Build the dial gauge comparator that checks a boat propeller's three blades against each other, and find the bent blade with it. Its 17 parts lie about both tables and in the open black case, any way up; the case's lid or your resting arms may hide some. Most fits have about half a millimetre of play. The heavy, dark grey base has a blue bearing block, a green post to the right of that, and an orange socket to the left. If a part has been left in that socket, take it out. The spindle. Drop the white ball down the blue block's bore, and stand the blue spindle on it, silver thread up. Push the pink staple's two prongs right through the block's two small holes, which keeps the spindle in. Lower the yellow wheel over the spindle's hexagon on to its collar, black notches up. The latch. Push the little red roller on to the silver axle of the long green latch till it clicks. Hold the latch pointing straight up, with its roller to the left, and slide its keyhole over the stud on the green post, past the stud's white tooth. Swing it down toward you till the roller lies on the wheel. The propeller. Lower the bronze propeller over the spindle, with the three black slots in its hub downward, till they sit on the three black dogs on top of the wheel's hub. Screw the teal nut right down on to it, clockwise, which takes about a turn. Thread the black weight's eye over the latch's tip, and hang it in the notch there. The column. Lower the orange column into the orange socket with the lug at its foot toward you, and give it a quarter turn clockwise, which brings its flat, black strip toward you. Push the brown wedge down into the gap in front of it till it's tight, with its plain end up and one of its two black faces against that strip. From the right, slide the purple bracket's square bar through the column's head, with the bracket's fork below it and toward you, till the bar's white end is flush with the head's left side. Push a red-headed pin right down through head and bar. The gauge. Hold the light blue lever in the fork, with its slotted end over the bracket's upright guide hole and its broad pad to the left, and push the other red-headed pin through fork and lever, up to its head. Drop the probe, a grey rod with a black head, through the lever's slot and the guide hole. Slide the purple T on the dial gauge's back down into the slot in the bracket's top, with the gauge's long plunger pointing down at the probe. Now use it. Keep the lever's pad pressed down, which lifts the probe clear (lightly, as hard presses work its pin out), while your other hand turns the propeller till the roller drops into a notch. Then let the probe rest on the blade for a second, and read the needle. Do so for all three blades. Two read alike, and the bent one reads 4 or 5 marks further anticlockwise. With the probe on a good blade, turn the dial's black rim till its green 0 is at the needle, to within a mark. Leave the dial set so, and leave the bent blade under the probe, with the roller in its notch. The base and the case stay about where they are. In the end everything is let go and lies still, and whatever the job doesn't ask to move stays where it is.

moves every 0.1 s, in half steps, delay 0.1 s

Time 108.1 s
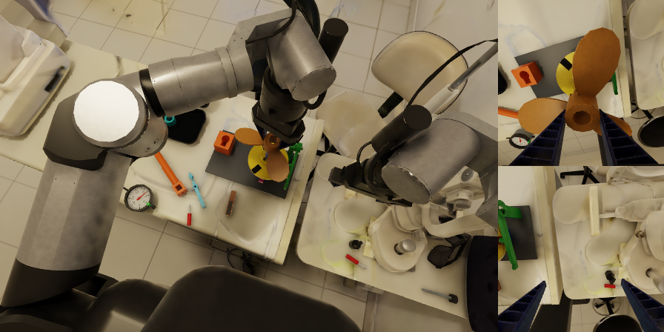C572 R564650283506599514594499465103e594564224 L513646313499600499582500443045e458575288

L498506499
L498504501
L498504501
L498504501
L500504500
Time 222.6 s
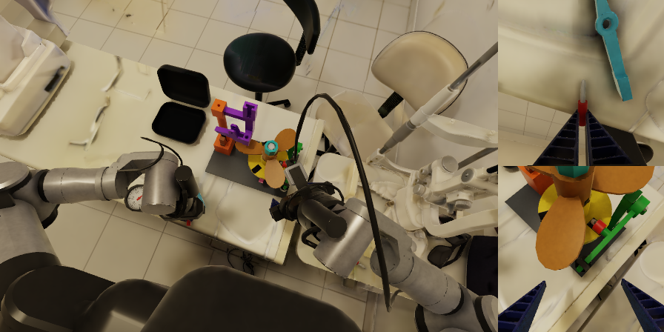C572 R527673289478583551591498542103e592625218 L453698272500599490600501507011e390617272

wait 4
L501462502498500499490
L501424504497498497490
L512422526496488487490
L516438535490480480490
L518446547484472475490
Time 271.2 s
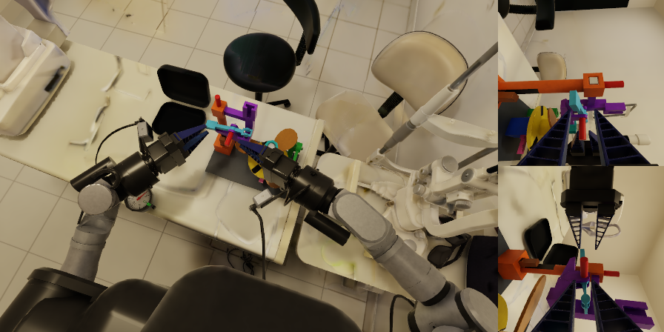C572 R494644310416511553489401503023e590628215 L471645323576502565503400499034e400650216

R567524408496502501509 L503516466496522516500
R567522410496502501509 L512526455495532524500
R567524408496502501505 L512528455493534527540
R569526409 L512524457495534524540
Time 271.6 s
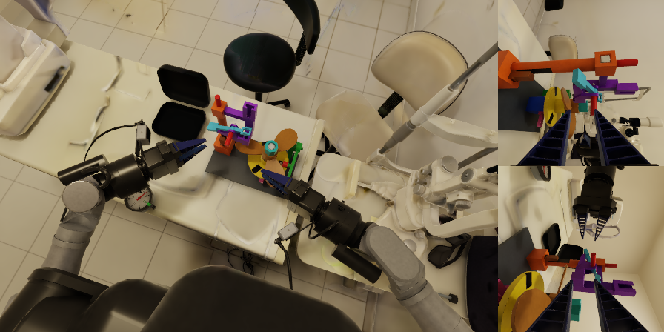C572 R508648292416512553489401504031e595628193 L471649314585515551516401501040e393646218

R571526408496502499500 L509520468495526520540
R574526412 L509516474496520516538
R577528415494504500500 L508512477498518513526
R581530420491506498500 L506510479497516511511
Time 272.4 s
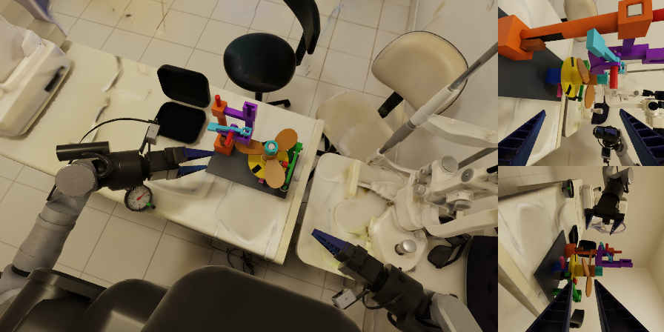C572 R539658258418517555489402514031e594614158 L474654306590532530534406500103e385639228

R599532438482510497500
R602532441482510497500
R606530448478512496500
R609530454474514495500
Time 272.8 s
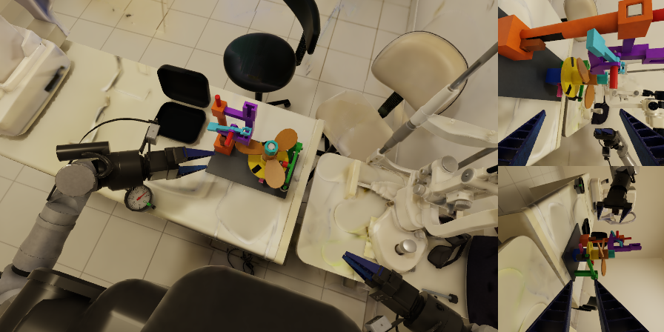C572 R559664246422525558489404526031e595605154 L474654306590532530533406500103e385639228

R612530461469516494500
R613530467467516495500
R613528471465518494500
R613530473463520494500
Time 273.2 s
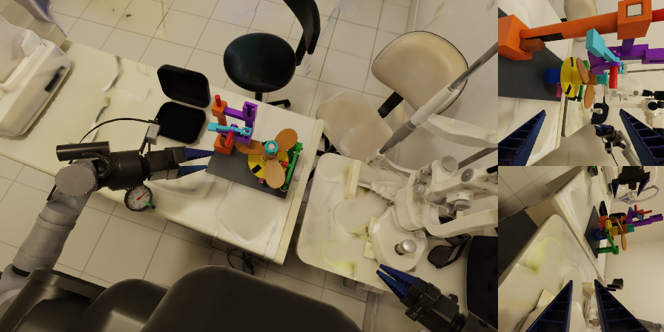C572 R582670238430540559491413548031e598597156 L474654306590532530533406500103e385640228

R610530470458520493500
R608528469457520494500
R601526468457522494500
R594528466457522494500
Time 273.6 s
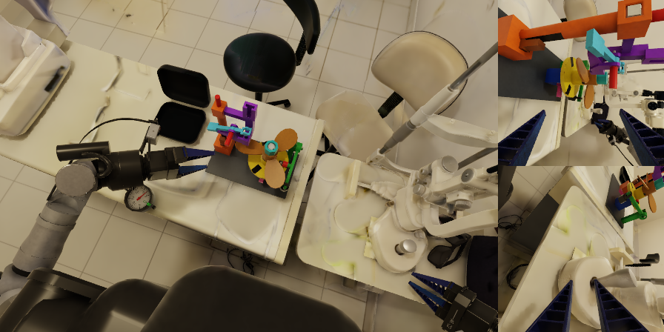C572 R603676232440559554497432573031e602590163 L474654306590532530533406500103e385640228

R589528468456520492500
R583524472458520491500
R576522476458520493500
R568522476458520493500
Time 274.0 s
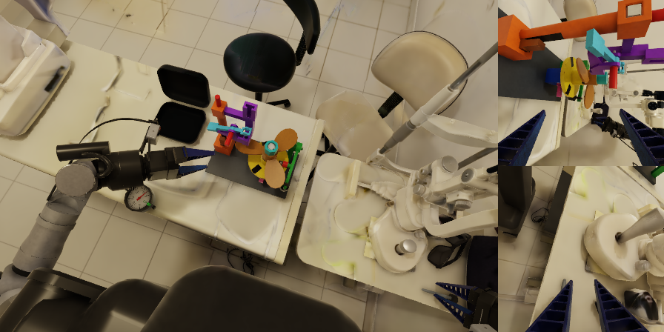C572 R621681225450577540508459591031e605588171 L474654306590532530533406500103e385640228

R556518484460520493500
R547516484461520495500
R536514489467516495500
R530510495476512495500
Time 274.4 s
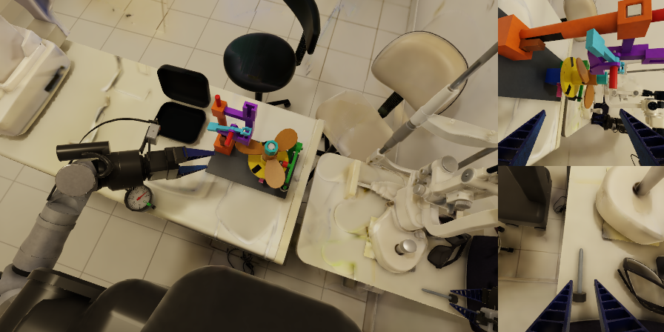C572 R632686220458588521521486597031e606591177 L474654306590532530533406500103e385640228

R522508496480510497500
R519508494483510499500
R512504499491506498500
R505502503
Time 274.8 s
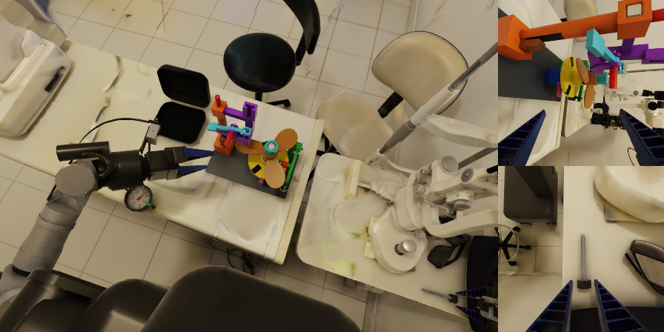C572 R636687219461591512528499596031e607594182 L474654306590532530533406500103e385640228

hold
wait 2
R494512502497498497500
R487524504496498495500
R484526501
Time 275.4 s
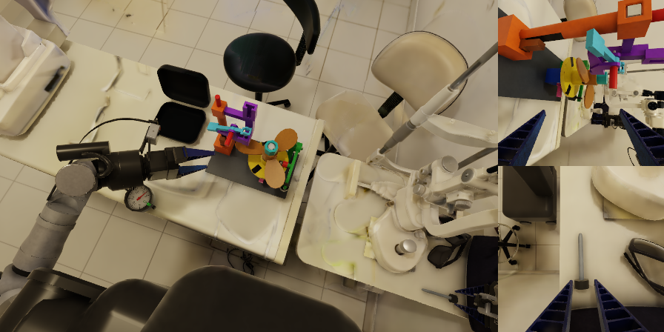C572 R636689220463592511528500596031e607595183 L474654306590532530533406500103e385640228

R489522497
R491520498
R491520498
R495512497499500498469
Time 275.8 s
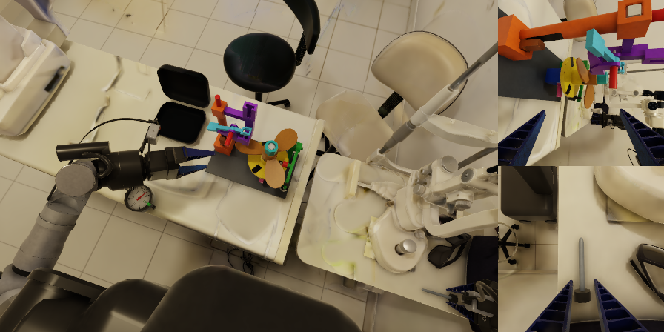C572 R634693220463592511528500596031e607595182 L474654306590532530533406500103e385640228

R498504499499500498469
R499500498498500501482
R499500498500500500493
R500500500500500500493
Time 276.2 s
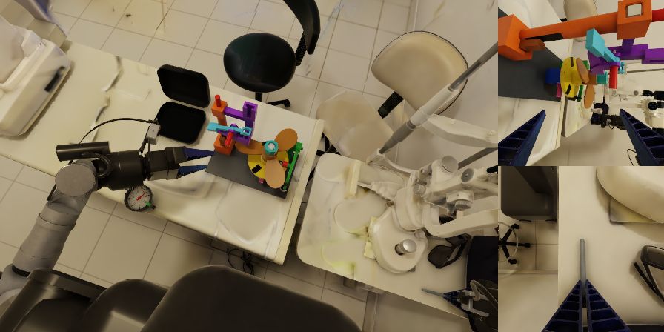C572 R633694220464593510528500596008e607595182 L474654306590532530533406500103e385640228

R499500498500500500493
hold
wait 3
R498466501501502502493
R496430501
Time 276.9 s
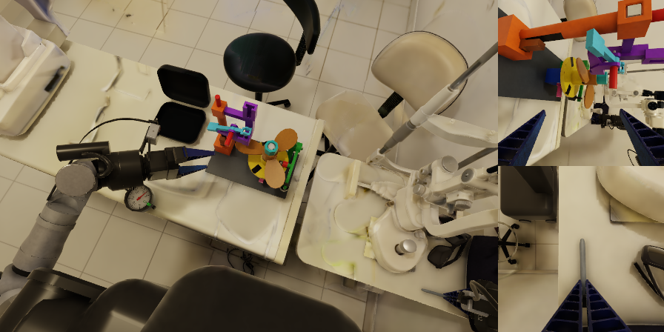C572 R633693220464593510528500596008e607594181 L474654306590532530533406500103e385640228

R487436504505508509493
R468462505507516517493
R454474505512524526493
R446472509515530531493
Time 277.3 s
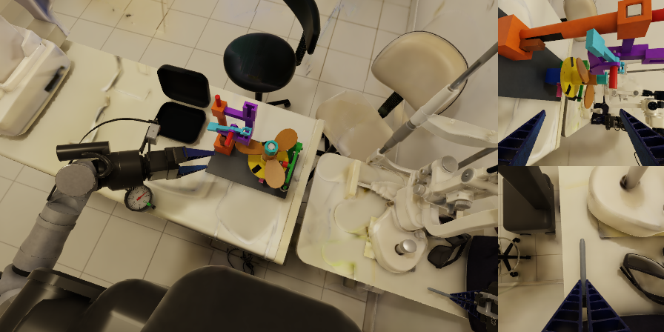C572 R628682222456588519537498593008e607586179 L474654306590532530533406500103e385640228

R441476505514532533493
R441474505513532532493
R442476507513530532493
R439478505514530533493
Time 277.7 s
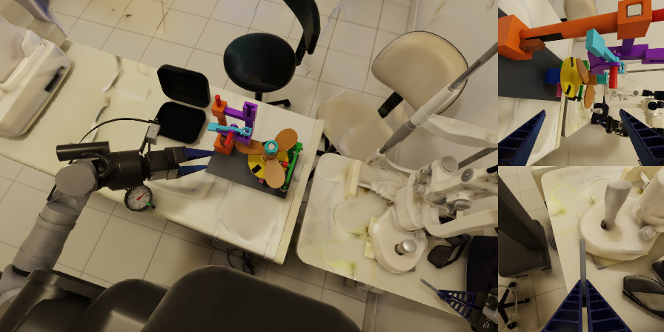C572 R616676225444572540558499582008e606583175 L474654306590532530533406500103e385640228

R438476508513530536493
R439476505511530536493
R436472510507526540493
R435470513504522543493
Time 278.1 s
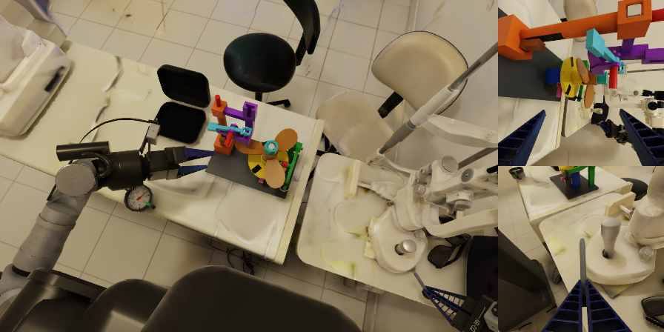C572 R604670228439552560573508567008e605581172 L474654306590532530533406500103e385640228

R439466520503518545493
R440466522499514546493
R443464527497510547493
R444462529497508549493
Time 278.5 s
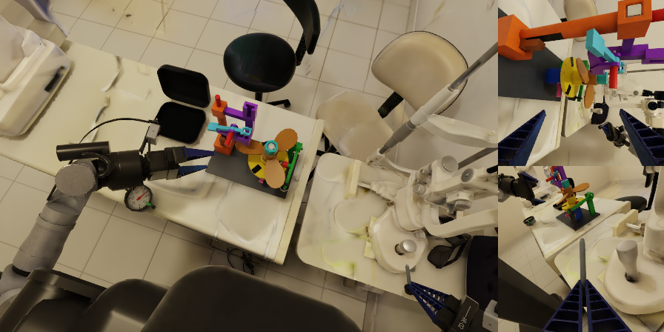C572 R592663232434532568575533558008e604584170 L474654306590532530533406500103e385640228

R446462528497506549493
R446462528497506549493
R446462530497508549493
R444464529497508549493
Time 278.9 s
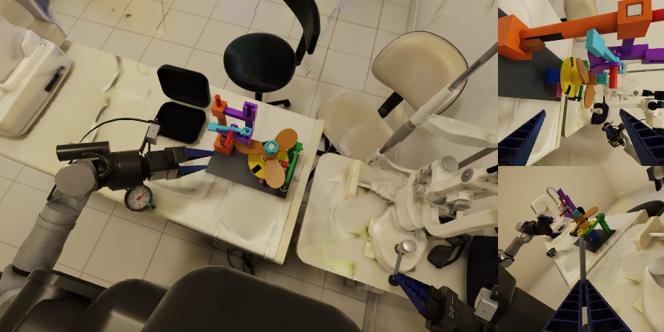C572 R581656238431509571562559552008e604590168 L474654306590532530533406500103e385640228

R443462527497508549493
R445462526497508549493
R443464527497506549493
R444464529496506549493
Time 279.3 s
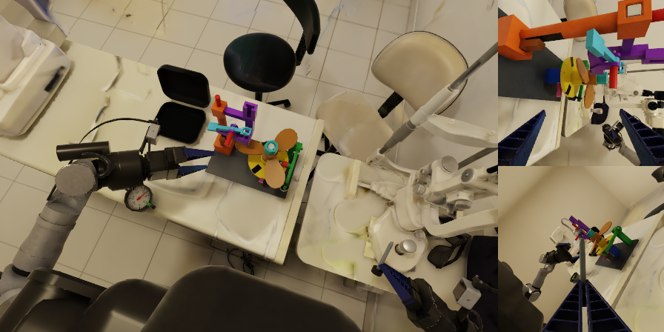C572 R570648244436487576540578547008e603596167 L474654306590532530533406500103e385640228

R440464530491504548493
R436466531489500547493
R430472533486494546493e488536489
R427476536482490545493e488538493
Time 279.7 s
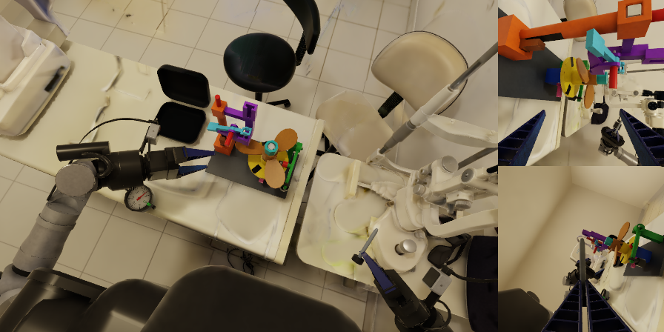C572 R558642250444473578512591540008e602602165 L474654306590532530533406500103e385640228

R427478536481488541493
R425478536479484542493
R425480536479482542493
R425480536478482540493
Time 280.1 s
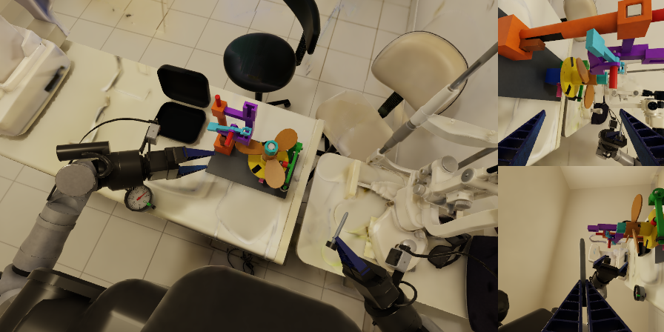C572 R543638257446469578480595524008e600609166 L474654306590532530533406500103e385640228

R425482536478482540493
R425482536478482540493
R425482536478482538493
R425482536476482538493
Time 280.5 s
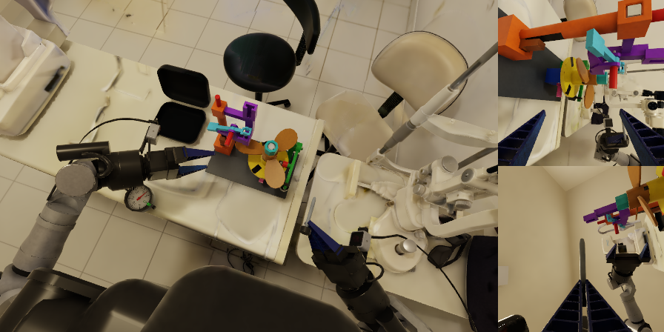C572 R528636265445467577452588504008e598618171 L474654306590532530533406500103e385640228

R426484540472482533493
R429486542467482530493
R433486542464484525493
R435488542460484520493
